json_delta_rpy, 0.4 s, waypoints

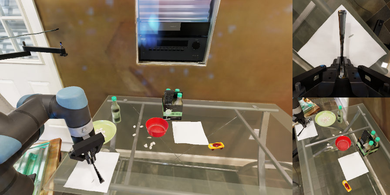R 279 14 59, 0 0 -100, -96 -27 0, 6. Camera 342 -405 549, 33 80 -50, 92 -39 -1

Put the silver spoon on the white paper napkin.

{"arm": {"position": {"x": -0.4, "y": -2.2, "z": 1.0}, "rotation": {"roll": -0.2, "pitch": -0.2, "yaw": 0.0}, "grip": 0.00}}
